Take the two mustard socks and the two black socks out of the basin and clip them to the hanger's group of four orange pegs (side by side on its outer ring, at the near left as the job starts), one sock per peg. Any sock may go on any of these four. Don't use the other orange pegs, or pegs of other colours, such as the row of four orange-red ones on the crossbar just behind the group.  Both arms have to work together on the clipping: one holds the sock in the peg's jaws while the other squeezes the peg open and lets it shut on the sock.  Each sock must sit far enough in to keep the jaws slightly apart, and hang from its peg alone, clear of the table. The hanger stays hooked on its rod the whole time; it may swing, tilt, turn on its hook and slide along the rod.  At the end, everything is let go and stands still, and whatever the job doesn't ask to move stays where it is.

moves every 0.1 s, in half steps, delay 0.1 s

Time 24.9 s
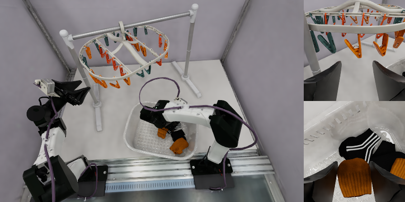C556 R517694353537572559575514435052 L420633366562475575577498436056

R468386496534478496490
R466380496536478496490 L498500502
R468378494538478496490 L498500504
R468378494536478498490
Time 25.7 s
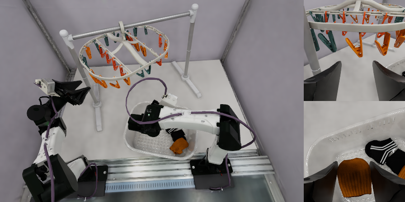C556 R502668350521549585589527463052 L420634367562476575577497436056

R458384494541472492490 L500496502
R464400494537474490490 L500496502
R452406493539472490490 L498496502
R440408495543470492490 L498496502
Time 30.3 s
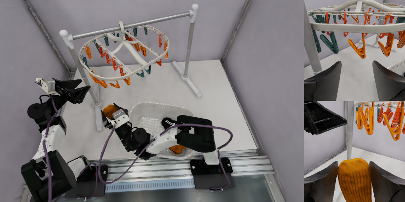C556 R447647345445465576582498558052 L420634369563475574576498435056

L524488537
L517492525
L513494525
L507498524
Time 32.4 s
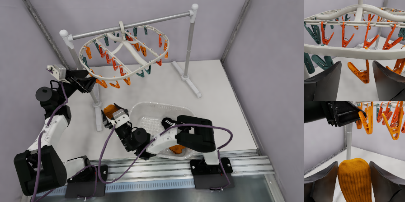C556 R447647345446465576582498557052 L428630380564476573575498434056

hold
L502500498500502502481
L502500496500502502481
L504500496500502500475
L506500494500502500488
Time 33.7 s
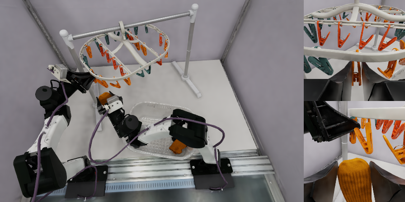C556 R440643360450462578584501554052 L430630379566478572573499432015

R454530533498492492490 L513504479489518511490
R454528533498492492490 L513502479489518513490
R462532530496494492490 L509502480491514512490
R466534526496494492490 L507504480489512511490
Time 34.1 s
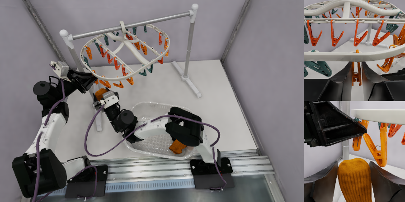C556 R435642364449462577583500555052 L432630377573485566567499426015

R469532522496494492490 L505506480489512509490
R469528520498494492490 L505504478489514511490
R473528518498494492490 L505504480489512509490
R477524517498496494490 L505506478487516511490
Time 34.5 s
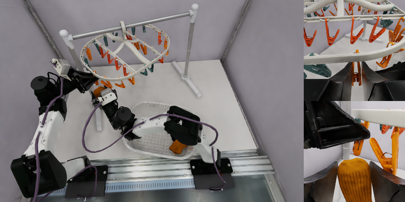C556 R433642367448463577583500556052 L433630376578491562562499422015

R479522513496496494490 L507508476485518513490
R481522511496496494490 L507510478485516511490
R483526511496496492490 L507514480488514507490
R485532511496498492490 L507522480488512503490
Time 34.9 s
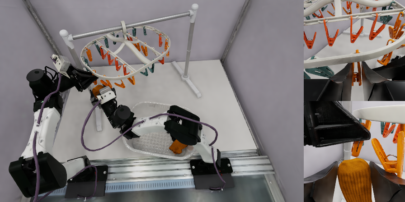C556 R432640367448462576582500557052 L433628375580498559560501420015

R485532511496498492490 L507520480490512499490
R487528511496498494490 L509516480490512497490
R487528511496498494490 L509514480490512497490
R487528511498498494490 L509514480490512497490
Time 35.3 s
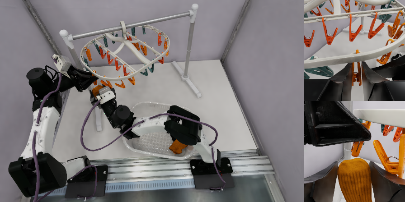C556 R432641367447463576582499557052 L433629375580500559559502420015

R489526509498498494490 L509512480490512497490
R491522510 L511510483492512498490
R493520510 L513508481492512496490
R497516510 L513504483494510496490
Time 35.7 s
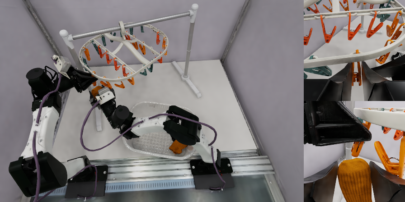C556 R431642367446464576582499558052 L432630375580501560560501420015

R499514510 L513502483494510496490
R502514508 L515502483494510496490
R502514508 L515502483494510496490
R502514508 L515502483494510496490
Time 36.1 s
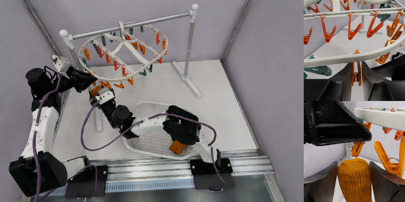C556 R430642367445463575581499559052 L432630375580501560560501420015

R504518504 L515502483494510496490
R506522498 L515502483494510496490
R508524498 L515502483494510496490
R508528500 L517502483494510496490
R506532502 L517502483494510496490
R504532504 L515502483494510496490
R504532506 L515502483494510496490
R502532506496502494490 L515502483494510496490
R502532506496502494490 L515502483494510496490
R504532506496502494490 L515502483494510496490
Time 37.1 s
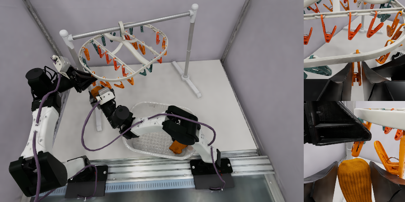C556 R430642367446462575581500559052 L432630375580501560560501420015

R504532506496502494490 L515502483494510496490
R504532506496502492490 L515502483494510496490
R504532506496504492490 L515502483494510496490
R502532506496504492490 L515502483494510496490
R504532506496504492490 L515502483494510496490
R508528500496504492490 L517502483494510496490
R512526493496504492490 L515502483494510496490
R517528487496504492490 L515502483494510496490
R521530481496504492490 L515502483494510496490
R521530481496504492490 L515502483494510496490
R519518481 L511502489496506498490
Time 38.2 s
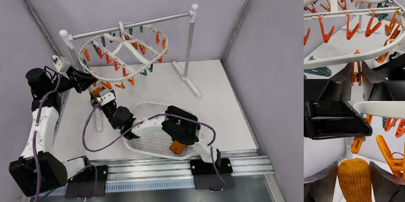C556 R431646367445464575581498559052 L433630374582501558558499418015

R515498487 L506500494
R511492491 L504500496
R508492494 L504498498
R506492498 L504498498
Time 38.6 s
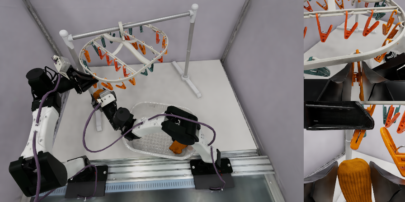C556 R431648367444466576581497559052 L433631373583501556556495417015

R502490504
R500488502
R500486498
R503484490
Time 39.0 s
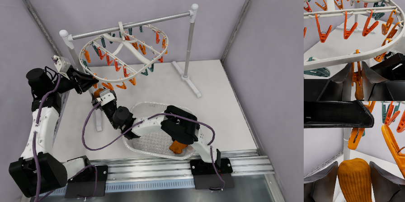C556 R431649369445467577582496557052 L434630372583501556556496417015

R503482488502500506490 L498500504
R503480486502500506490 L498500504
R503480486502500506490 L498500504
R503480488502500506490 L498498504
R505482488502500506490 L498498504
R506482492502500506490 L498498504
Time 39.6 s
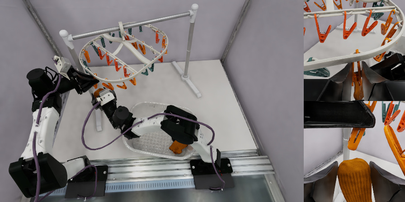C556 R431649369445468577582496557052 L434631372583501555555496417015

R506482492502500506490 L498498504
R504484492 L498498504
R504488494 L498498504
R504490494 L498498504
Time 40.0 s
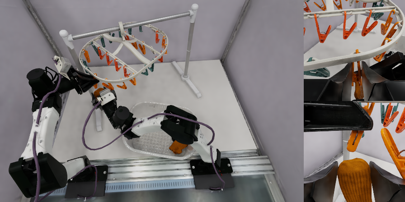C556 R431648369445466577582497557052 L434631372583501555555497417015

R502492496 L498498504
R502494498 L498498502
R504494498
R504494498
R504494498
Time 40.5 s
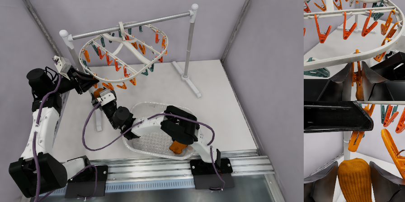C556 R431648369446466577582498557052 L434630373583501555555498417015

R502498500
R500504500
R498510500
R498512500
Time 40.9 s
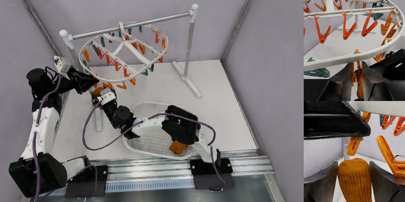C556 R431646369446465576582499557052 L434630373583501555555498417015

R498510500
R498510500
R498510500
R498510500
R498504500
R500496498
R500490498
R500484498
R500478498
R502476500
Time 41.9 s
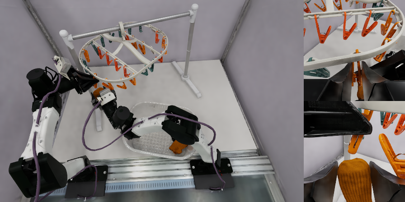C556 R431646368445466576582498558052 L434630373583501555555498417015

R502472500
R502468502
R502470502
R500466502
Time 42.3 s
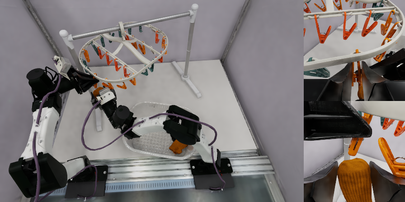C556 R431645368445466576582497558052 L434630373583501555555498417015

R500460502
R500462502
R500454502
R502448502502502506490
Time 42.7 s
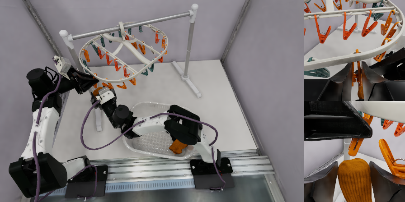C556 R431645368444468577582496558051 L434630373583501555555498417015

R500448502504502508490
R502450502504502508490
R502456502504500506490
R502460502502500506490
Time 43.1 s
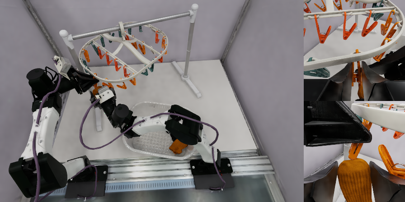C556 R431644368445468577582496558051 L434630373583501555555498417015

R502460502502502506490
R502462502504500506490
R502466502504500506490
R502476500
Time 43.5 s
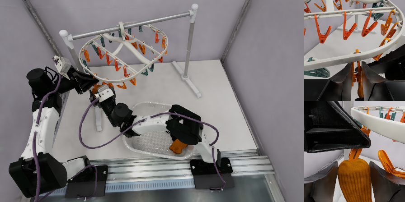C556 R431641368445467577582497557051 L434630373583501555555498417015

R500488500
hold
hold
hold
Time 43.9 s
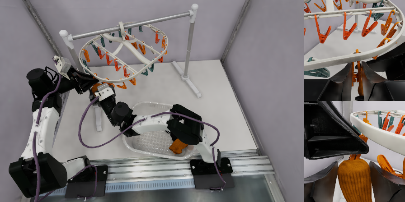C556 R432639368446466577582498557051 L434630373583501555555498417015

L498500500500500500514
L500500500500500500508
L500500500500500500507
hold
hold
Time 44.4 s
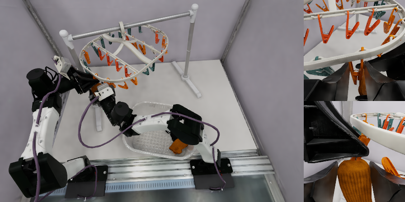C556 R432638368446465576582498557051 L434630373583501556556498417024

hold
L500500500500502500507
L500500500500502500507
L500500500500502500505
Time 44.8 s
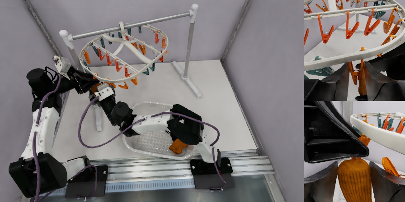C556 R431638368446465576582498557051 L434630373583501556556498417027

R500504500
R500504502
R500504502
R500504502 L500500500500502500505
R500504502 L500500500500500500505
R500504500
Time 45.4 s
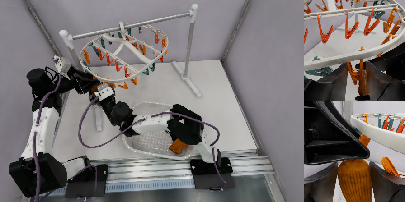C556 R431638368445465576582498558051 L434630373583501555555498417033

R500504500
R500504500
R500504502
R500504500498502500514
R500504500498502500513
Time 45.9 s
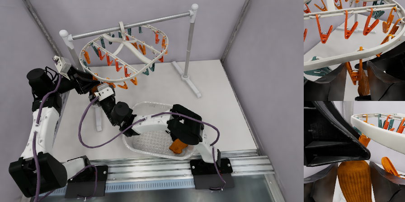C556 R431638368445465576582498558051 L434630372584501555555497416035

R500504500498502500513
R500504502
R500504502
R500504502
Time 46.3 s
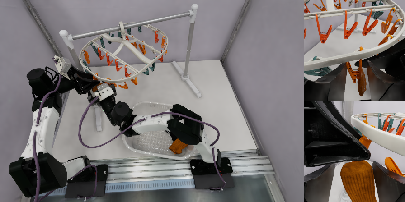C556 R431638368445465576582498558063 L434630372584501555555497417035

hold
hold
L500498498
R502510494 L490498491500500500506
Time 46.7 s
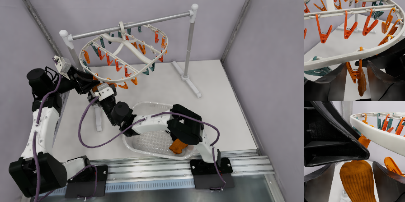C556 R432638368446465577582498557063 L434630373583501555555497417035

R507516486 L481498485500500500506
R516528471 L465498474500502500506
R524542457 L452500461
R539554440 L458502458
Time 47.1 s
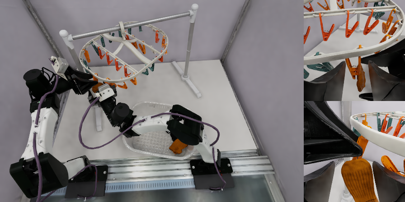C556 R432640367447465577582499557063 L430630372582501557557498418041

R552542431 L470506458498508498500
R556514439 L486510465496510498500
R569502450490498497460 L495514474494510498500
R578508464479496489460 L499518482494508498500
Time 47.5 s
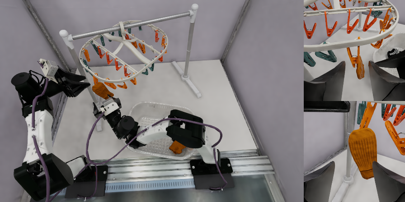C556 R437649357444468576581496558058 L424628368582500558558501418041

R590524469465494478460 L503518488492506498500
R584538469457492474474 L501518490494504498500
R576568464452490465479 L500516492494504498500
R570598460448488455492 L500514492496504498500
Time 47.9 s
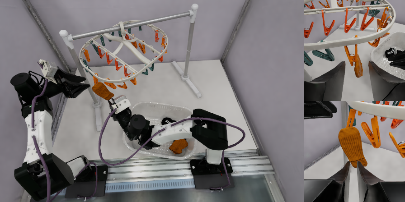C556 R450645353442479579580502560004 L425628367583500556556499417041

R573620458447488449500 L500514494
R577626458447488447500 L500514496
R579626454445486447500 L500508498
R581626453445486449500
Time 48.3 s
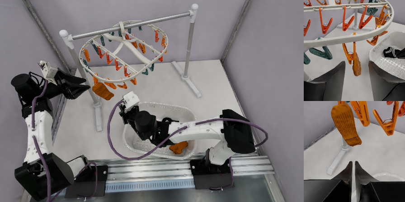C556 R460650348437505578578504563000 L425630366584500555555498416041

R587624451445486449500
R589618453445486449500
R595608457445488451500
R596596459444490455500
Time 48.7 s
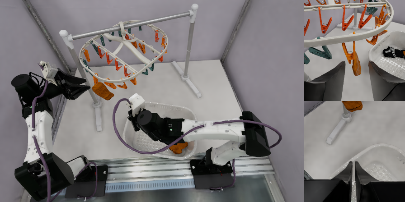C556 R471662341435534568573503568000 L425630366584500554554498416041

R595584455444490457500
R593574451444490461500
R593570451444490461500
R595570449444490461500
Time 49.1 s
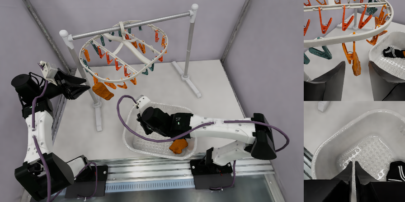C556 R483672336442560554571506570000 L425630366584500554554498416041

R595566447444490461500
R595564445446488461500
R595560445446488463500
R595556443446488463500
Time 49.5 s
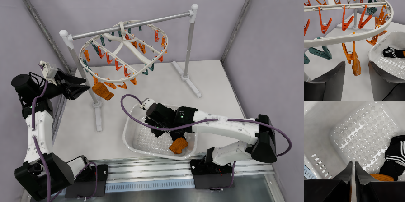C556 R496681331454582533570511570000 L425630366584500554554498416041

R597554443446488463500
R598552441446486463500
R598554441444484461500
R598560439444484459500
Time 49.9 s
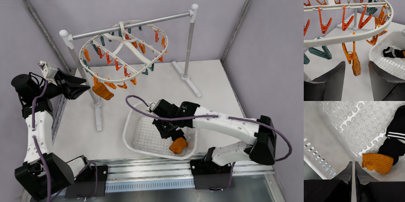C556 R507686326464592516570516569000 L425630366584500554554498416041

R598566435442484459500
R598566433442484459500
R590574433448486463500
R580576436454488467500
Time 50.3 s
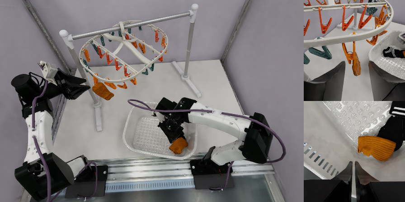C556 R517693322477597495570520569000 L425630366584500554554498416041

R563568442463490476500
R551558451469492482500
R538548460475494487500
R532544466479496489500
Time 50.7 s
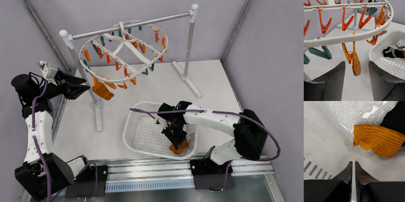C556 R523701317488598482569522569000 L425630366584500554554498416041

R528540468481498489500
R528536470483500489500
R528534470483500489500
R528532470483500489500
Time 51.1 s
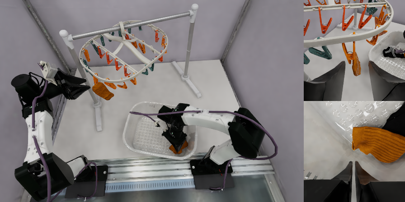C556 R524705316489597479568523570000 L425630366584500554554498416041

R530532468483500489500
R530528470483500489500
R530522470483500489500
R528518472483500489500
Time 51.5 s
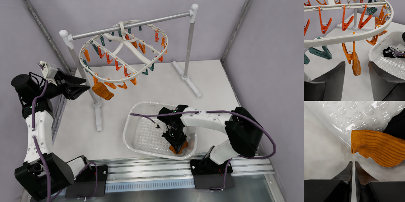C556 R524708315490597478568523569000 L425630366584500554554498416041

R528514472485500489500
R530514472485500489500
R530512472484500491500
R526510473486500491500
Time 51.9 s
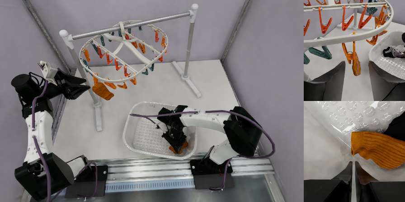C556 R525709315490597477568523569000 L425630366584500554554498416041

R519506481488500493500
R513500489492500496500
R508498492
R506498496
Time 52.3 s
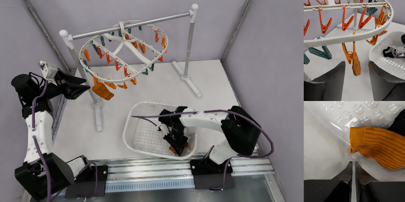C556 R527710312493596472569525568000 L425630366584500554554498416041

R504498496
hold
hold
hold
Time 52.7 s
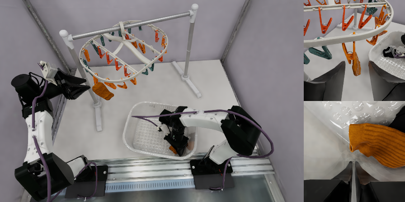C556 R528710312494595471569525567000 L425630366584500554554498416041

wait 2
R498516498502492500500
R500534494502486500500
R498544496502486500500
R494546502504490502500
R488538507504492502500
